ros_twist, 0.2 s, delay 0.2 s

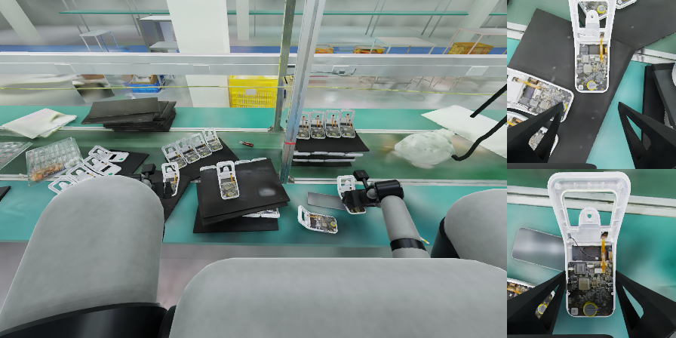R 500 -367 60, 46 4 -89, 7 -100 -1, 73. L 521 450 78, 52 1 -86, 14 -99 7, 88. Base. Camera 65 57 702, 70 0 -72, 0 -100 0

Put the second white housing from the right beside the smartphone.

right_twist: {linear: {x: 0.015, y: -0.061, z: -0.010}, angular: {x: -0.01, y: -0.05, z: -0.01}}
right_gripper: {position: 0.062}
left_twist: {linear: {x: 0.000, y: 0.000, z: 0.000}, angular: {x: 0.00, y: 0.00, z: 0.00}}
left_gripper: {position: 0.090}
cmd_vel: {linear: {x: 0.000, y: 0.000}, angular: {z: 0.00}}
